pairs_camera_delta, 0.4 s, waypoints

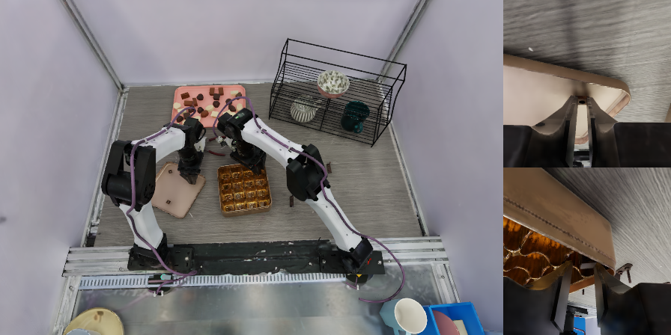R 23 7 990, 13 47 87, 62 -73 30, 25. L -216 44 1014, 0 46 89, 99 13 -7, 11. Camera 939, -1 -45 -89

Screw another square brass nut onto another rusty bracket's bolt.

R: position x=+0 y=-3 z=-6 rotation rx=+0.4 ry=-0.5 rz=-0.3 grip=-1 | L: position x=+0 y=+0 z=+0 rotation rx=+0.0 ry=+0.0 rz=+0.1 grip=-11
